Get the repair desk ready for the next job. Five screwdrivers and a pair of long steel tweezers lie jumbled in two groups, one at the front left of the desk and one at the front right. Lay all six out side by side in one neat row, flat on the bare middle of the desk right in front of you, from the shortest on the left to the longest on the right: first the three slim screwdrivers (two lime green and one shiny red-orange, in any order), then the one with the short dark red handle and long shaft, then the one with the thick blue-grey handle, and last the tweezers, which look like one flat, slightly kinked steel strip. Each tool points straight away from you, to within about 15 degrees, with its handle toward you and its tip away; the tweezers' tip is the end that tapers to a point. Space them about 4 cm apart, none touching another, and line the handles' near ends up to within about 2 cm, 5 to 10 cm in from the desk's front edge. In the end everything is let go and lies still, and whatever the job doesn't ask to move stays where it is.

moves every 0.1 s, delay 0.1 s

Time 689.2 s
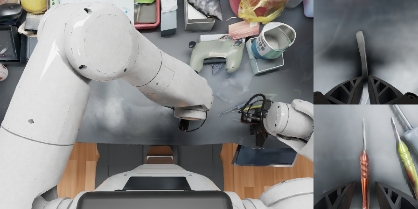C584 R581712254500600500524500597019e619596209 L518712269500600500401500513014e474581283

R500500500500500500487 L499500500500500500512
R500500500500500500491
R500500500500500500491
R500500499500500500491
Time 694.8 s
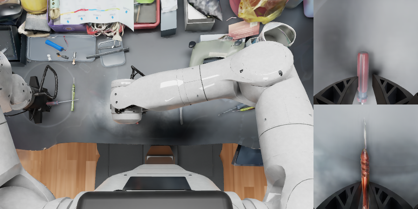C584 R479712267500600500600500498009e552619277 L402711276500600500487500599026e428570285

Re498493504 L501503498
hold
hold
hold
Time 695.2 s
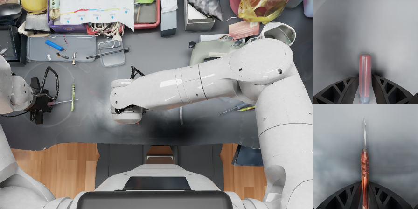C584 R479712267500600500600500498009e552618277 L402713276500600500487500599026e424570284

hold
hold
hold
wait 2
R500500500500500501514 L500500500500500500473
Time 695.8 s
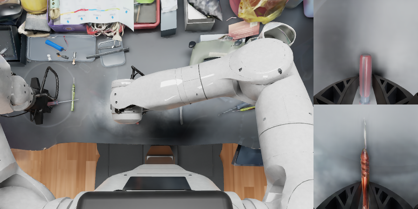C584 R479712267500600500600500498009e552618277 L402713276500600500487500599026e424570284

R500500500500500500512 L500500500500500500473
R501500500500500500509 L500500500500500500485
L500500500500500500488
L500500500500500500488
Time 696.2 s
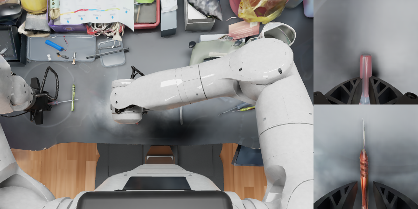C584 R479712267500600500600500498019e552618278 L402713276500600500487500599013e424570284

L500500500500500500488
R500493500
R500486500
R500478500 L500493500
R500474500 L500486500e492483494
R508474500500496500500 L500477501e493474491
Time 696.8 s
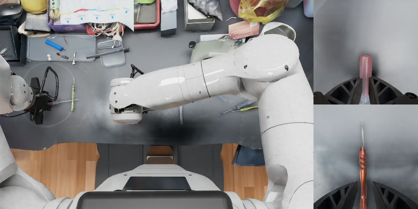C584 R479706267500600500600500498019e553615279 L402711275500600499487501599013e424568283

R515477501500492500500e514477508 L502473502
R532483501500485500500e528473507 L510474501501495500490
R546489501501478500500 L518476499501491500490
R561496500500473500500 L538482497500485500490
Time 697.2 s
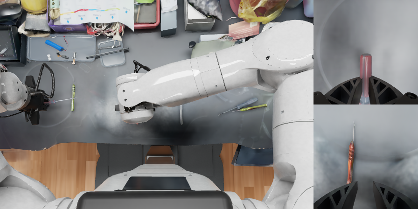C584 R488698267500600500599500515019e561606281 L404702275500600500482500598013e424559281

R568499500500470500500 L553487495500479500490
R573500500500470499500 L567493492501476499490
R573499499500470499500 L571497491501473499490
R573499499500470499500e562483461 L575499489500473498490
